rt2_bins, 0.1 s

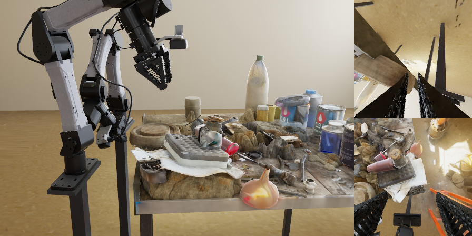R 277 -285 303, 46 1 -89, 0 -100 -2, 94. L 65 46 15, 41 37 -83, -91 25 -34, 21. Camera 391 -1081 442, -10 95 -28, 99 10 1

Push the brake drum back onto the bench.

0 128 128 128 128 128 128 0 128 128 128 111 126 155 185
